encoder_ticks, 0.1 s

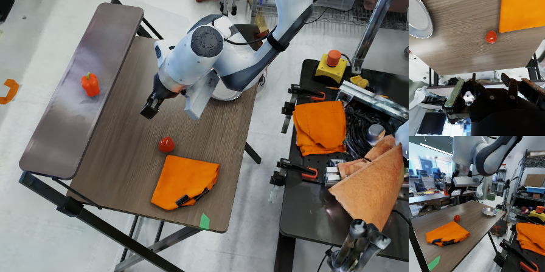R joints -16 40 25 -104 -68 157 69, 726 104 168, 47 -9 -88, 14 99 -2, 76. Camera 402 798 1173, 13 -52 -84, -97 -25 0
1865,2498,2336,865,1270,3834,2830,76

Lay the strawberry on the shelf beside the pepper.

2013,2459,2239,793,1119,3791,3230,76
